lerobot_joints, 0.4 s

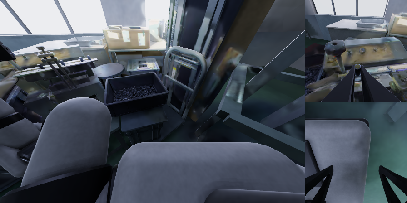R joints 56 20 3 -134 2 75 -1, 153 -199 -261, 0 1 -100, 0 -100 -1, 89. L joints -9 43 68 -117 31 72 -20, 439 634 404, 87 46 -18, 47 -88 -1, 11. Torso joints 280. Base. Camera 63 60 505, 70 -1 -72, 0 -100 1
{"right_j1.pos": 55.6, "right_j2.pos": 20.0, "right_j3.pos": 3.1, "right_j4.pos": -133.6, "right_j5.pos": 1.7, "right_j6.pos": 74.7, "right_j7.pos": -1.5, "right_grip.pos": 99, "left_j1.pos": -9.2, "left_j2.pos": 43.0, "left_j3.pos": 68.2, "left_j4.pos": -117.1, "left_j5.pos": 31.4, "left_j6.pos": 72.0, "left_j7.pos": -20.3, "left_grip.pos": 13, "t1.pos": 280.0, "forward.pos": 0.0, "left.pos": 0.0, "turn_left.pos": 0.0}

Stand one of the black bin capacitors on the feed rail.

{"right_j1.pos": 55.6, "right_j2.pos": 20.0, "right_j3.pos": 3.1, "right_j4.pos": -133.6, "right_j5.pos": 1.7, "right_j6.pos": 74.7, "right_j7.pos": -1.5, "right_grip.pos": 99, "left_j1.pos": -10.0, "left_j2.pos": 41.0, "left_j3.pos": 65.2, "left_j4.pos": -115.7, "left_j5.pos": 29.2, "left_j6.pos": 72.3, "left_j7.pos": -16.0, "left_grip.pos": 0, "t1.pos": 280.0, "forward.pos": 0.0, "left.pos": 0.0, "turn_left.pos": 0.0}
